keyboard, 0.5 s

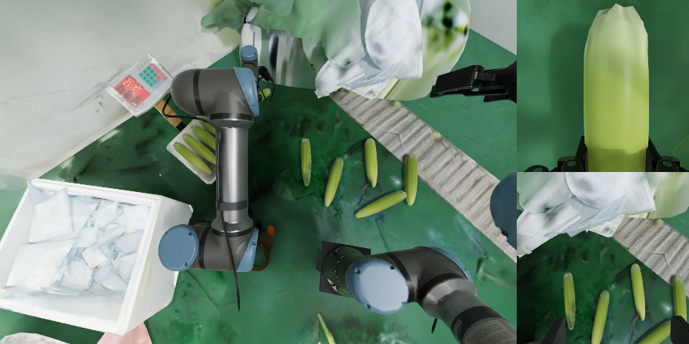R 348 331 247, 6 88 48, 99 2 -15, 88. L -96 947 733, 0 100 -1, 58 -1 -82, 45. Camera 1003, -7 95 30, 100 8 0

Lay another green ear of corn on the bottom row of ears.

L> r12 x24
